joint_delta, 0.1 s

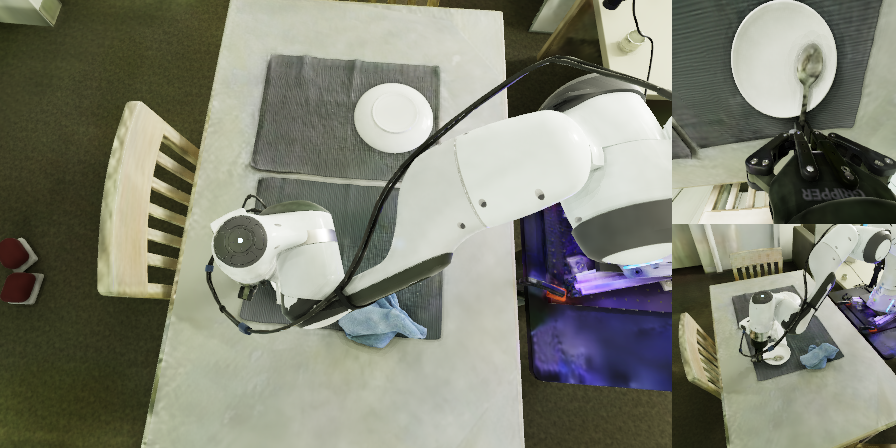R joints 7 63 6 -64 -12 134 26, 785 135 26, 14 -3 -99, 19 98 0, 12. Camera 607 247 838, 2 -27 -96, -100 -8 0

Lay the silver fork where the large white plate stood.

R498456503474503481499488
